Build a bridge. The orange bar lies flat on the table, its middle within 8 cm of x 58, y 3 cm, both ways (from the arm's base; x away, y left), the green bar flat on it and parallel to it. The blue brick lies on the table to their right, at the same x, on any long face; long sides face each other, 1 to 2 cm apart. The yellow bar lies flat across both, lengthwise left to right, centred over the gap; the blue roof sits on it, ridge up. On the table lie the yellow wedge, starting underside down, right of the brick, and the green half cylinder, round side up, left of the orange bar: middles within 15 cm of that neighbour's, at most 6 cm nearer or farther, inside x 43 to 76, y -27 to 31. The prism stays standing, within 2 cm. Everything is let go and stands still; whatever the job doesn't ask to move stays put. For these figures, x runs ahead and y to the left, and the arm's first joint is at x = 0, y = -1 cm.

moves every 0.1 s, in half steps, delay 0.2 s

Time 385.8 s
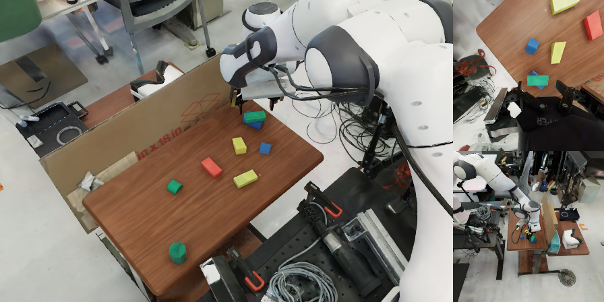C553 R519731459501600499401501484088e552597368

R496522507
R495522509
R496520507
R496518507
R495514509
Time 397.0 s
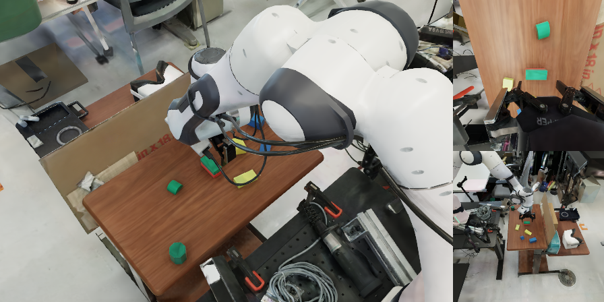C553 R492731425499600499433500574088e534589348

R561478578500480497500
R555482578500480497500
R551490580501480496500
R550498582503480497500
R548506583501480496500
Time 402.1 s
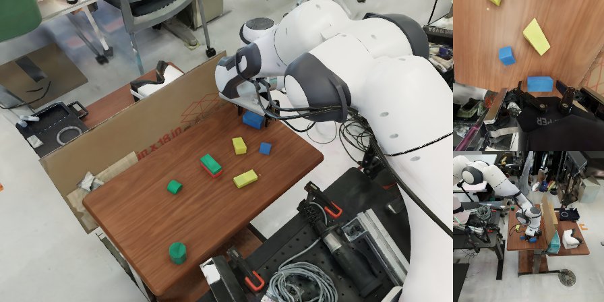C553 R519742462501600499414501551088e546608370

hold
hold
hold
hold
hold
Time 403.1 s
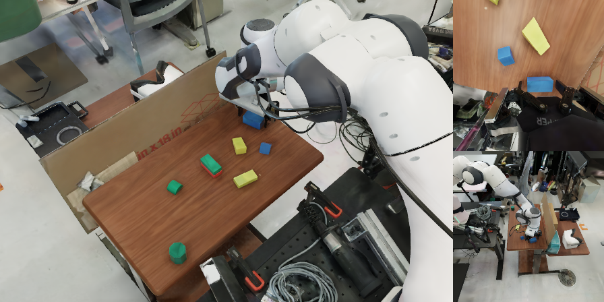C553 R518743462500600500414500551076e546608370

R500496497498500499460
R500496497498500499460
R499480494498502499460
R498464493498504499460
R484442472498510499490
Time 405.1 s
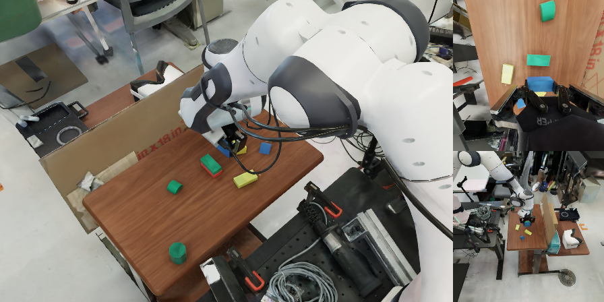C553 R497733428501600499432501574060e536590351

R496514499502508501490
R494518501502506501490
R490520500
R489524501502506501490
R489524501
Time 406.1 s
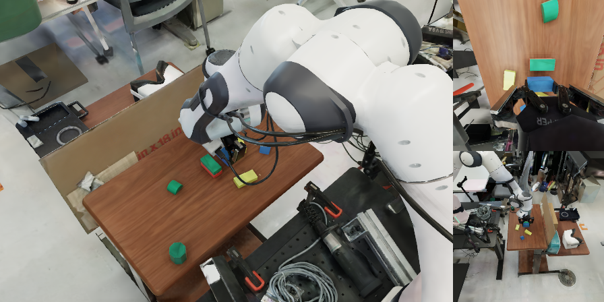C553 R497737425500600499436501577060e535591350

R491506508
R491506508
R492504506
R492504506
R495502506
R496502505
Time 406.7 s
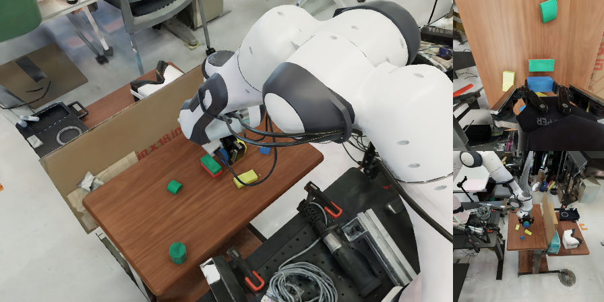C553 R496738426500600500437500577060e534592351

hold
hold
hold
hold
hold
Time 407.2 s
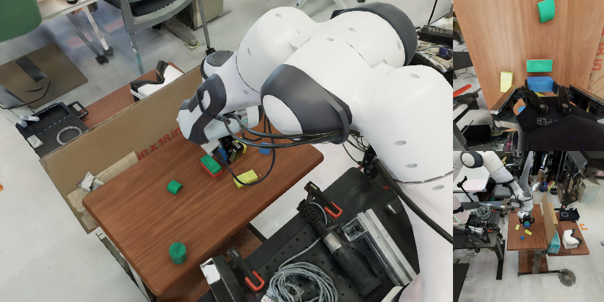C553 R496738426500600500437500577060e534593351

R501504498
R501510498
R501516498
R501520498
R500522500
R500518503
R499514504
R499510504
R499506504
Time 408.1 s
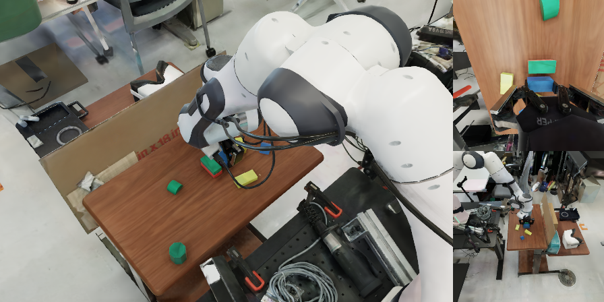C553 R496741426501600499437501577060e533594352

R497504503
R497502503
R499502504
R499502504
hold
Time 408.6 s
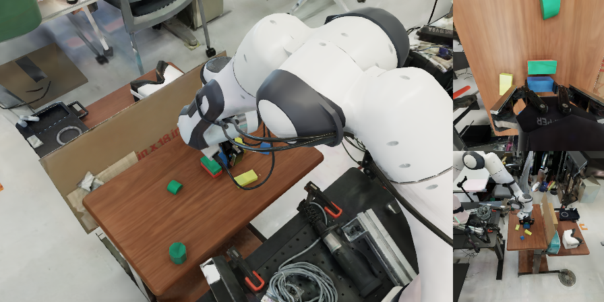C553 R496742426501600500437501578060e533595352

hold
R500500500500498500522
R500500500498498499522
R504482493500498497522
R507466488500498497516
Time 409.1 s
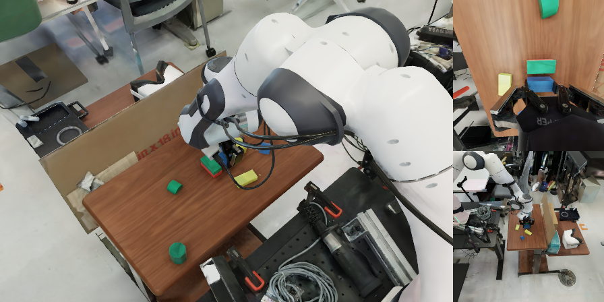C553 R496742426500600500437500578065e533595352

R519436477500504497507
R531408466500508497500
R552412439497514497500
R566428419497518497500
R570450410495520496500
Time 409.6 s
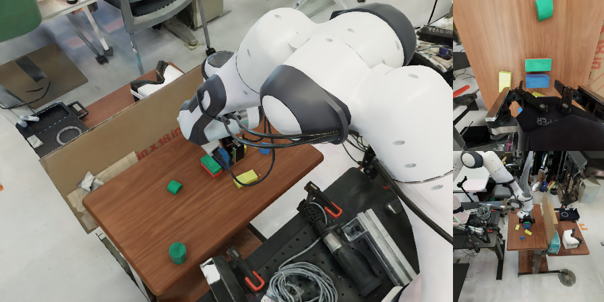C553 R497735427499600502439498579082e535591350

R565466417497518497500
R552476434500514497500
R541486446500514497500
R534494455500512497500
R529498462500512500500
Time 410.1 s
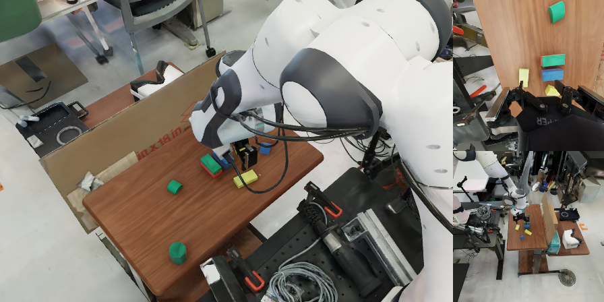C553 R506731417500600500445501583082e539582345

R525498466500510500500
R521498468500510500500
R517496470500510500500
R515496469500510500500
R514496470500508500500
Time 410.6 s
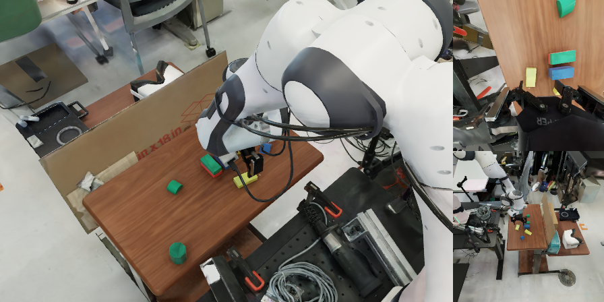C553 R509734414501600499448501585082e539581344

R511494473500508500500
R508490478500506500500
R505488481
R504488483
R504488483
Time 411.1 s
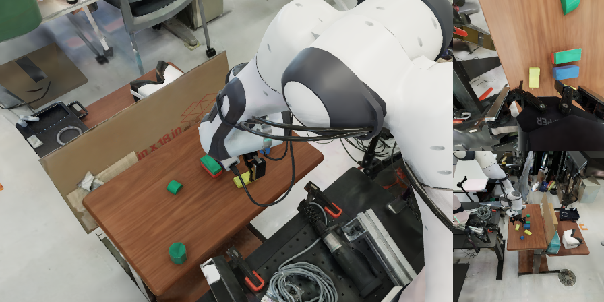C553 R510735412501600499449501586082e539581344

R504488483
R505488484
R504488488
R504490493
R504494498
R503498503
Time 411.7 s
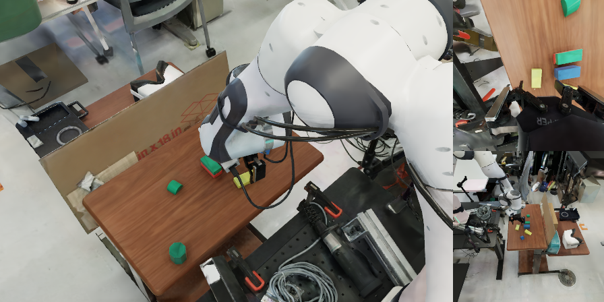C553 R510733410500600499451501587082e540580343

R503502503
R502504504
R500504503
R500504503
R499504502
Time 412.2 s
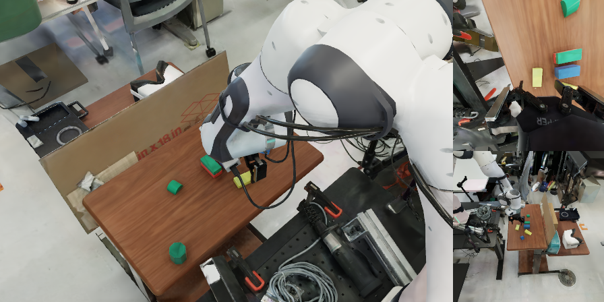C553 R511733409501600499451501587082e540579343

R499504502
R499504502
R500504503
R500504503
R500504503
R500504503
R500502503
R497502503
R497500503
R496500505
R495514506502500501474
R496526507500500500474
R496534507500500500476
R495530506500500500486
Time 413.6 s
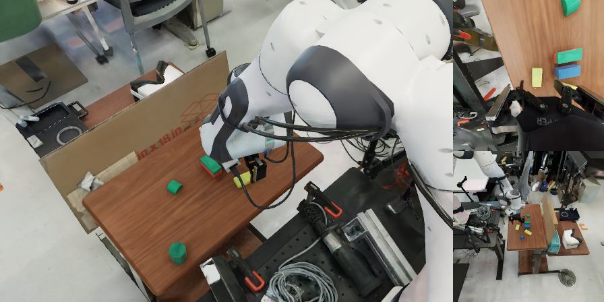C553 R511734410501600500451501587069e539580343

R495528503
R494524501
R496522499
R496522499
R496518499
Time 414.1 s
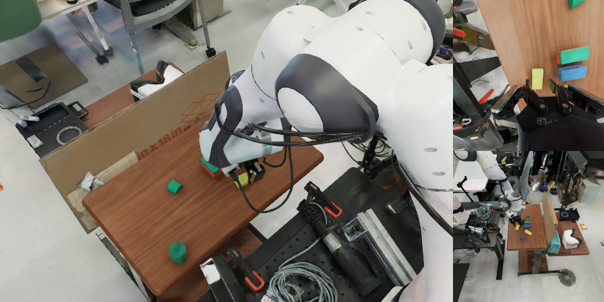C553 R511739410502600500452501588055e537583345

R497516500
R498516499
R498512499
R497508497
R496504499
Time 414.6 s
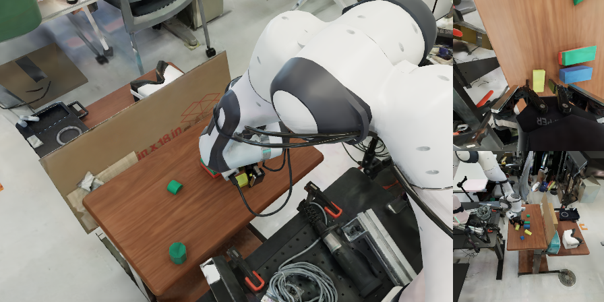C553 R512742410503600500452501588055e536585346

R494500501
R494500501
hold
hold
hold
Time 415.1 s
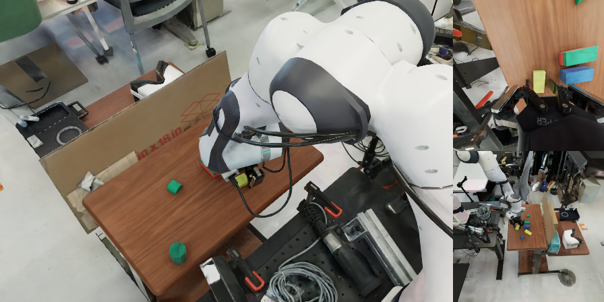C553 R511742410502600500452501588055e536586346

hold
hold
hold
hold
hold
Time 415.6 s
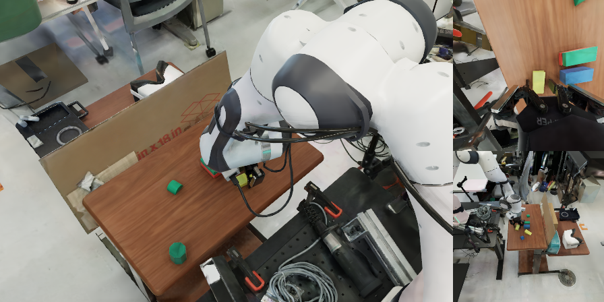C553 R511742410501600499451501587055e537586347

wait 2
R501498498500500500460
R501498498500500500460
R501498498500500500460
R501498498500500500460
R501498498500500500467
R501498498500500500471
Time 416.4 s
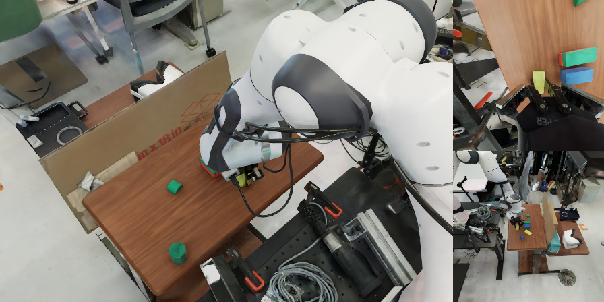C553 R511742410501600500451501587029e537586347

R500480500500500500471
R500462500500498500471
R483436512500492500490
R468416520498484499490
R449422528497480497490
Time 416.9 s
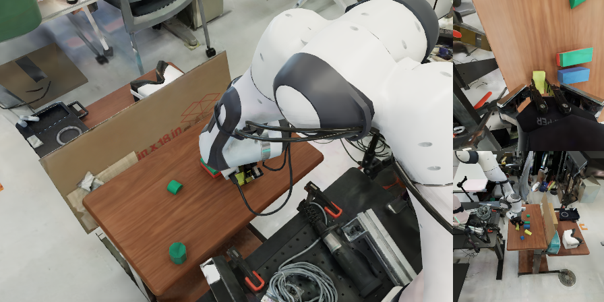C553 R510739412500600501451499587029e537584346

R441438534497480497490
R445462535498484496490
R457482534498486493490
R473494527498488493490
R480508525498490493490
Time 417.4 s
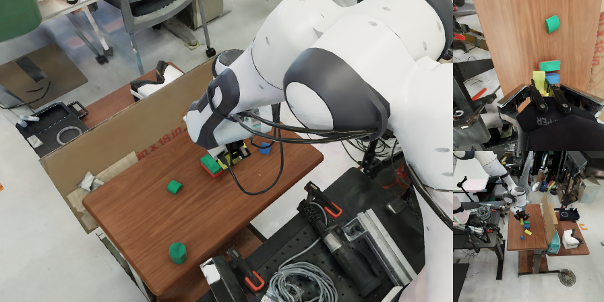C553 R498727417497600501443498582029e539581343

R485520524499490492490
R487524523499492492490
R488526521499492492490
R488524518498494493490
R488522518498494493490
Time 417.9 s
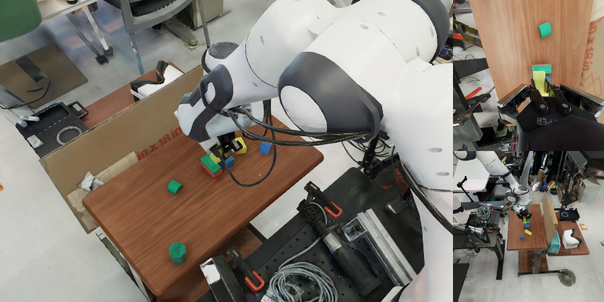C553 R494727420497600501439498580029e537583344

R487520516498494493490
R487520516498494493490
R493518512498494493490
R498516509498496493490
R501516506498496493490
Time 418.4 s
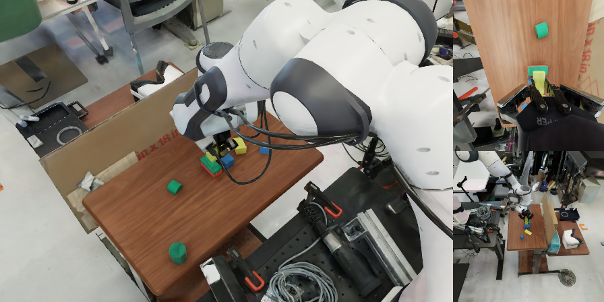C553 R492728422497600501438498578029e536585345

R503514503498496493490
R503514503498496493490
R503512503498498493490
R503512503497498495490
R502508504
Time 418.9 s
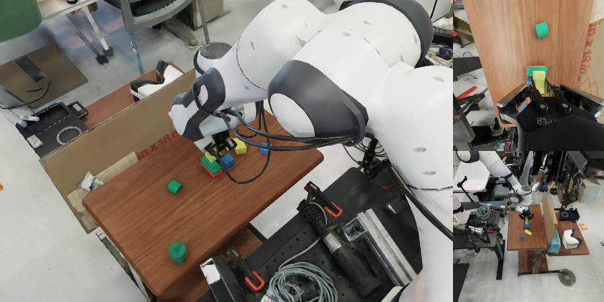C553 R491729422499600500436499577029e535586346

R503504505
R502500504
hold
hold
hold
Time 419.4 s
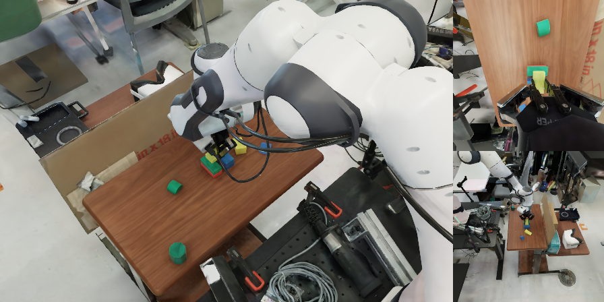C553 R492730423500600499436501577029e534588347

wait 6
R500506497
R500512497
R500516497
R501522498
R501526498
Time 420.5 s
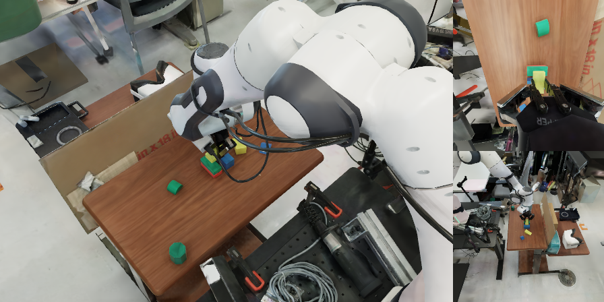C553 R492731423501600499436501577029e534588347

R500522500
R499520504
R496516507
R495514509
R495512509
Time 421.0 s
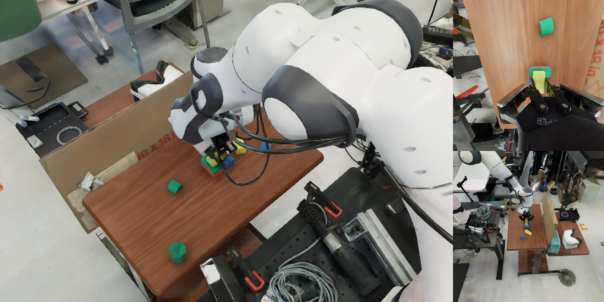C553 R492733422502600498436503577029e534589347

R494510511
R494510511
R494510511
R495510509
R495508506
R496504505
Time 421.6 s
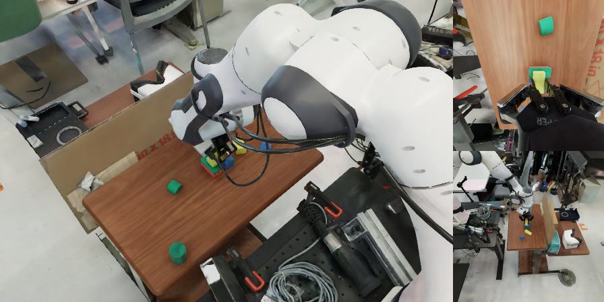C553 R492734422501600499436502577029e534589348

R496500502
hold
hold
hold
hold
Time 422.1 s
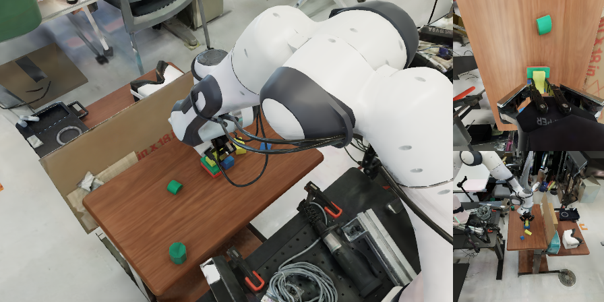C553 R492735423500600500437501577029e533590348

R501498498500498500527
R501498498500498500527
R506484492500498500527
R510470488500500500520
R527450496500490500511
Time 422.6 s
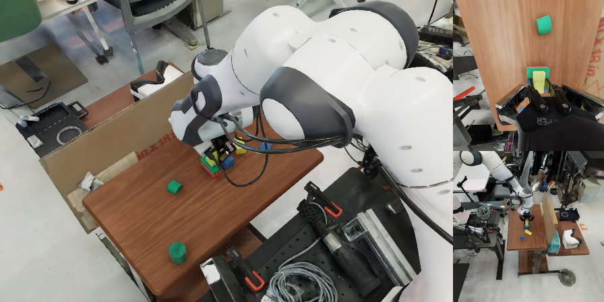C553 R492735423500600499436501577044e534590348

R544430503500478500500
R574436511498468499500
R594450517498462499500
R597466514498466496500
R600484514497464495500
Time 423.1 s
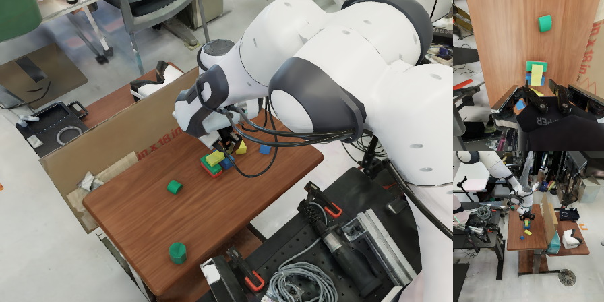C553 R497728427498600501427498569056e537586348

R595496513498462496500
R581500509497464497500
R578506512498464499500
R570508513500466497500
R562508512501468498500
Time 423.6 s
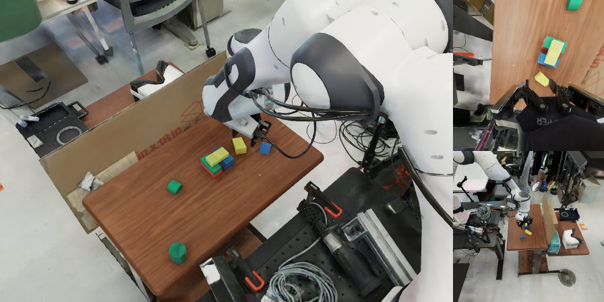C553 R513728433499600500414500552056e545584353

R555510509501472498500
R537506502501480498500
R528512500500484497500
R523514498501486496500
R521518499501486496500
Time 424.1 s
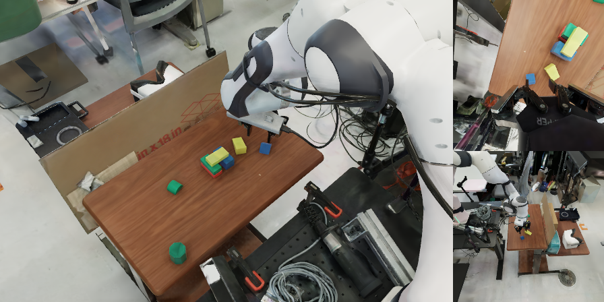C553 R522730436499600499408499539056e549584356

R520518501501488496500
R522518502501488498500
R520518504501488498500
R522516505501488498500
R517514504501490496500
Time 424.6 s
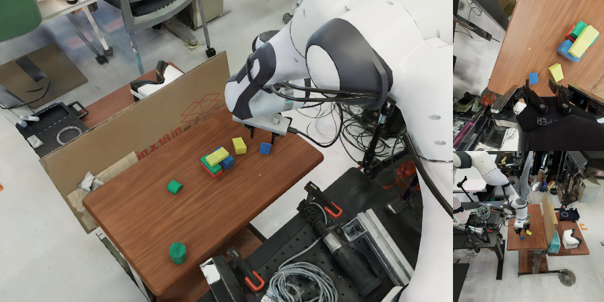C553 R524733437499600499406499533056e550585358

R513510503501492496500
R507506501501494496500
R504502501
R506502502
R506502502
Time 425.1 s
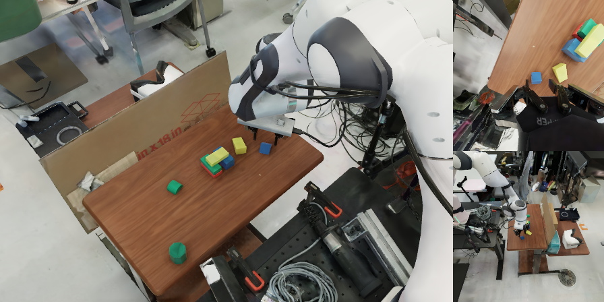C553 R526734437499600499405500530056e550586359

R506502502
R504502501
hold
hold
hold
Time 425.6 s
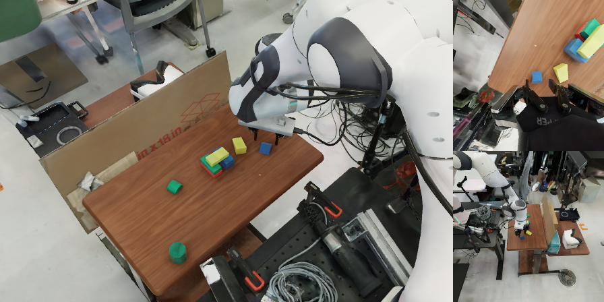C553 R526735437501600500404501528056e551586359

hold
hold
R497510503
R498520506
R498528509
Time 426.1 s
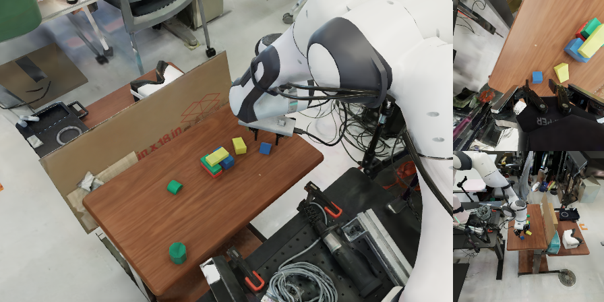C553 R527735437501600500404501528056e550587360

R498524509
R496522507
R496520505
R496520502
R497518500
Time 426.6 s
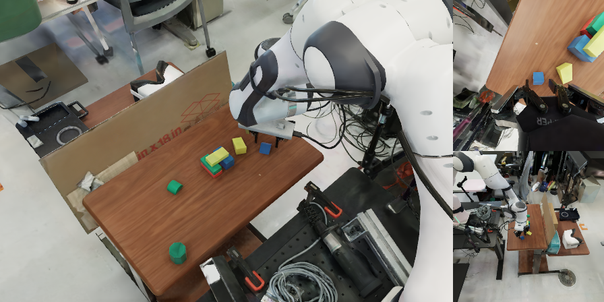C553 R527739438501600500404501528056e550589361

R498518499
R498516499
R497510500
R497506500
R496502502
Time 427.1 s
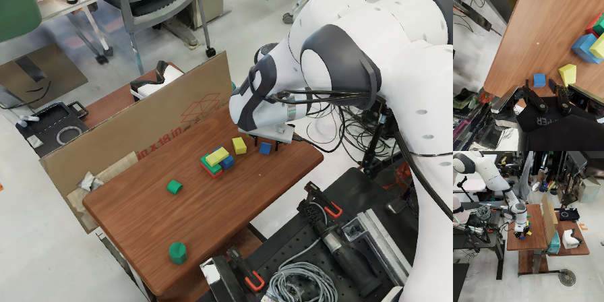C553 R527742437502600500404502528056e549591362

R496500502
R496500502
hold
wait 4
R498500499499498502460
R498500499499498502460
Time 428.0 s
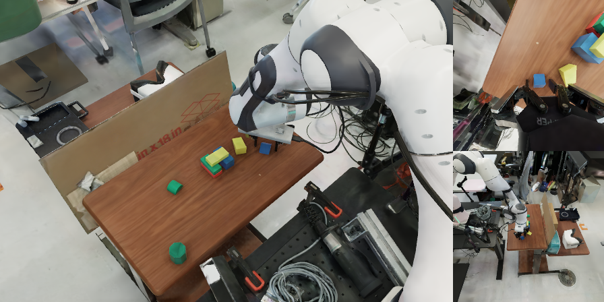C553 R527742438501600500404501529056e549592363

R500500500499498502460
R501500498499498502460
R503500500500498500466
R501500498500498500471
R500484497500502500471
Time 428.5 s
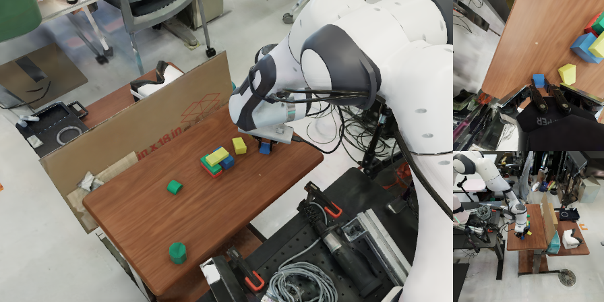C553 R526742438500600500404500529029e550592363

R500468497500504500471
R480444489500518500490
R464420481500530500490
R441414468498540499490
R429416455498544499490
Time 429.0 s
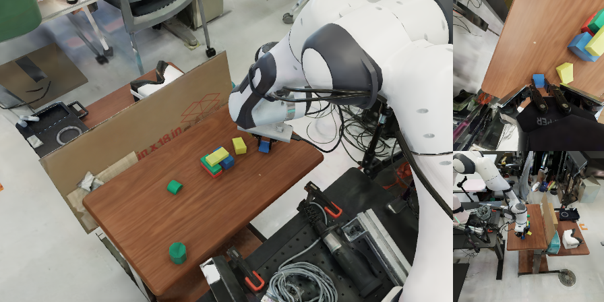C553 R524739439499600500406499533029e549590361

R437432451498540496490
R439446448498540496490
R439456448498542496490
R448462453498540496490
R447466454498538496490
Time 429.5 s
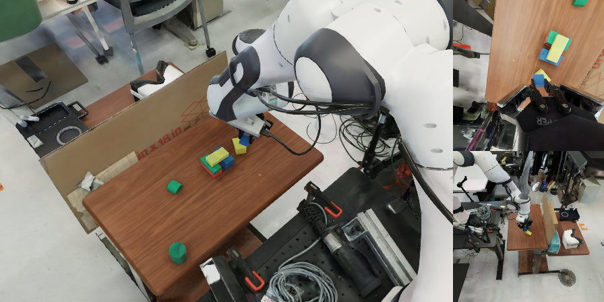C553 R509728433499600501416498554029e544585353

R449470458498536496490
R452474464497534497490
R460478470497530497490
R475480480498524496490
R484488485500520497490
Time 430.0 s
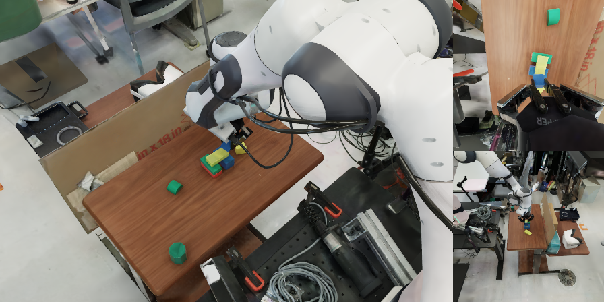C553 R498726427499600500427499568029e540584348

R487494487500520497490
R487498487500518497490
R486502489498516496490
R486504489498516496490
R486506491498516496490
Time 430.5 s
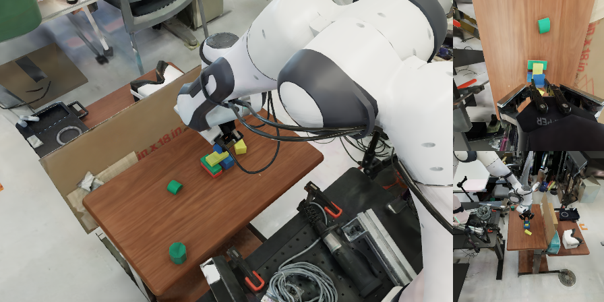C553 R494725425498600500433499574029e538584346

R486506491501516496490
R489504494501512496490
R495502496501510496490
R498500499501508496490
R502498501501508496490
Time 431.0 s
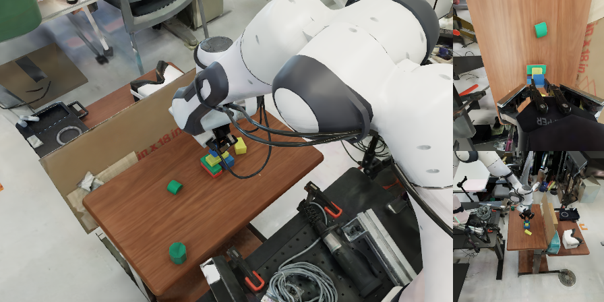C553 R491727423499600499437499577029e536585346

R502496501501508496490
R502496501500506497490
hold
hold
hold
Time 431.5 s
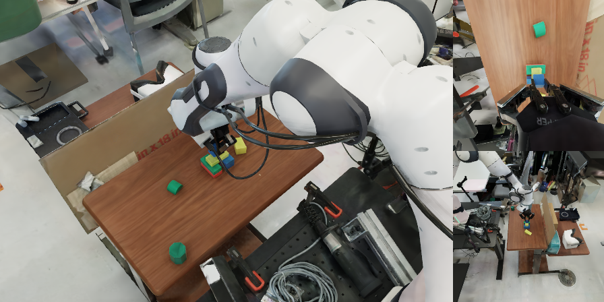C553 R492726424499600500438500579029e536585345

hold
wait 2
R501508498
R501514498
R500518497
R498520499
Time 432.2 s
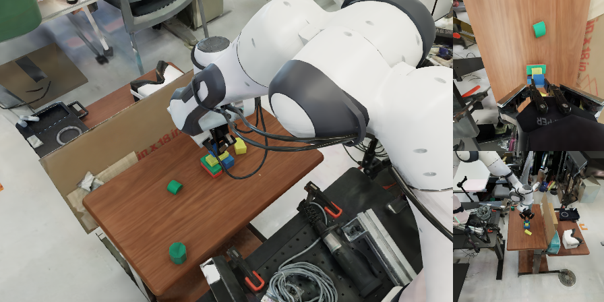C553 R492727423500600499439501579029e535586345

R497520500
R496516502
R493514502
R492510504
R492508504
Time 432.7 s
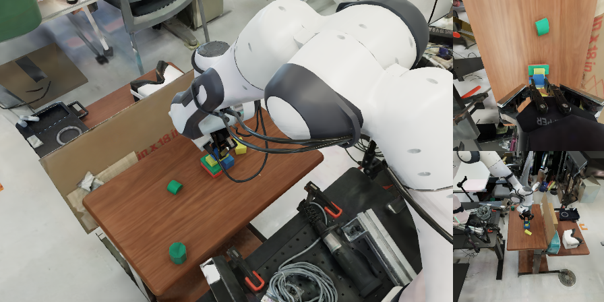C553 R493730423502600498440502580029e534587346

R492506504
R492504504
R492502504
R492502504
R495502503
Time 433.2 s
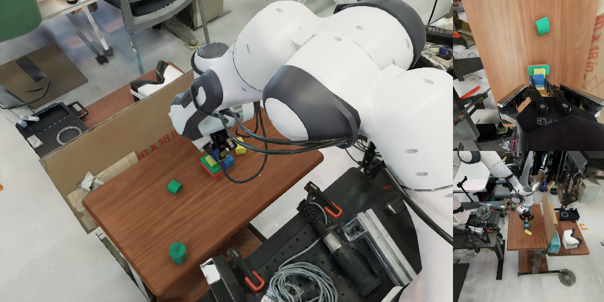C553 R493731423501600498440502580029e534588346

hold
hold
hold
hold
R503500497
